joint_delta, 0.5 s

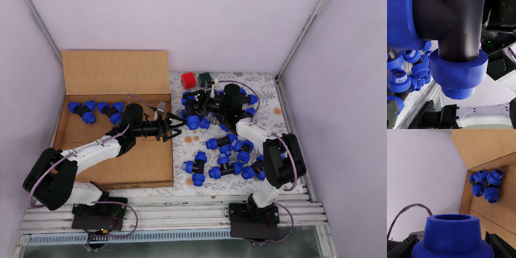R joints 23 96 59 25 -50 64, 373 -8 248, 28 95 -15, 23 -22 -95, 55. L joints -31 76 37 26 46 -71, 256 11 233, 21 -96 -16, -12 -19 97, 93. Camera -182 3 989, 50 -5 -87, 3 -100 7

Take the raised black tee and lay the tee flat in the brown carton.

R500500500497500500484 L457566550542441490501
